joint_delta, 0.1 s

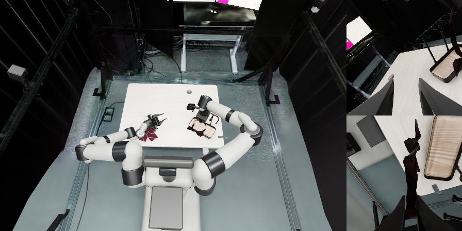R joints -83 51 -79 -105 37 67 -52, 392 -183 251, -10 5 -99, 88 -45 -11, 13. L joints -36 69 -68 -117 14 -25 6, 416 57 257, 57 -82 -10, -73 -45 -51, 30. Camera -199 -27 1287, 52 2 -85, 3 -100 0

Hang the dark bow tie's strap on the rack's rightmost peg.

R492567475470485469514487 L500500500500500500500502
